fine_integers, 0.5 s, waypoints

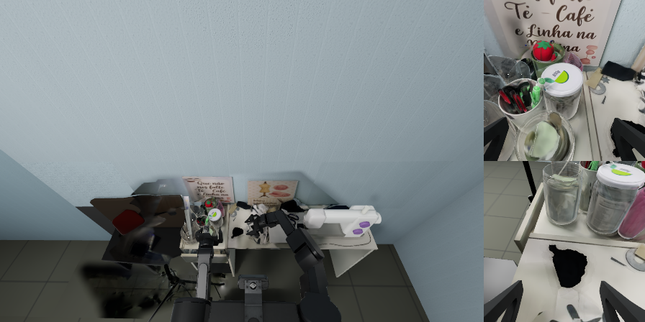R 481 28 94, -9 87 -49, 99 11 1, 73. L 439 234 168, 93 1 -38, 2 -100 2, 99. Camera -42 7 1292, 67 4 -74, 2 -100 -3
48109,2844,9350,-14699,-16542,-8658,7335,43936,23380,16772,26042,361,17474,9935

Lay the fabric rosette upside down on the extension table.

48918,5068,6298,-14906,-15919,-8976,8362,43936,23379,16772,26041,361,17474,9935
